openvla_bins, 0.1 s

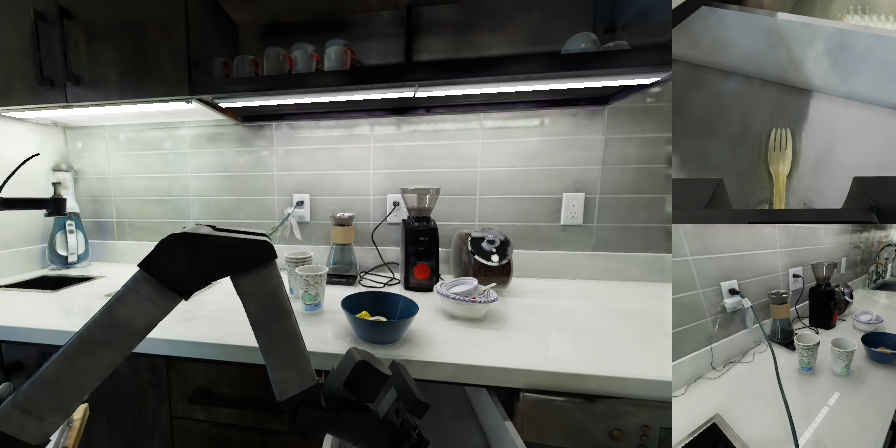R 122 418 440, 81 56 19, 16 10 -98, 30. Camera 315, -1 -99 -11

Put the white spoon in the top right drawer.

129 120 127 128 128 127 102
